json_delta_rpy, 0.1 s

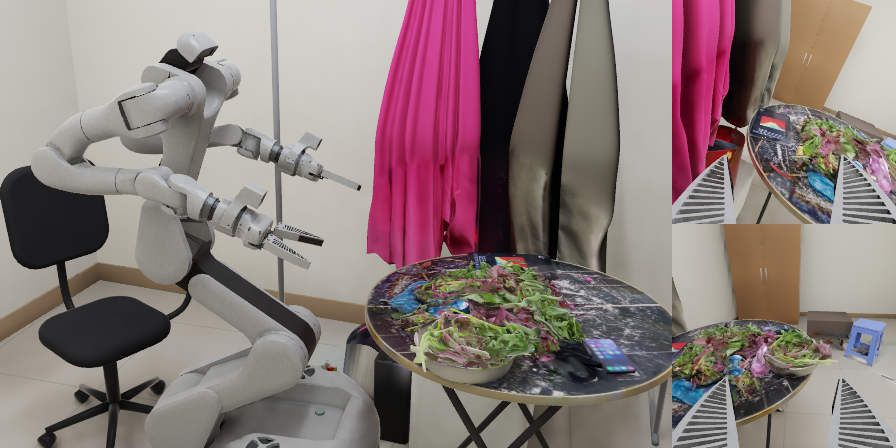R 220 -253 225, 93 2 -36, 1 -100 -2, 119. L 222 259 228, 94 0 -34, 12 -94 32, 118. Base. Camera 602 -1731 852, -20 92 -34, 98 22 0

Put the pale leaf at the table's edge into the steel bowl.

{"base": {"forward": 4.4, "left": -0.4, "turn_left": 0.6}}
